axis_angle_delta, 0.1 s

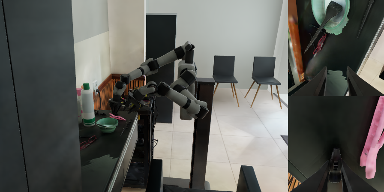R 471 251 192, 14 8 -99, 32 94 12, 17. L 327 537 339, 60 13 -79, -77 -16 -61, 29. Camera 54 1790 891, 13 -93 -34, -99 -14 0

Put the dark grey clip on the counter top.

right position: -0.2 0.1 -0.2; rotation: 0.61 0.61 0.51 0.7; gripper: 1.1
left position: 0.0 0.0 0.0; rotation: -0.39 -0.71 0.58 0.1; gripper: 3.0
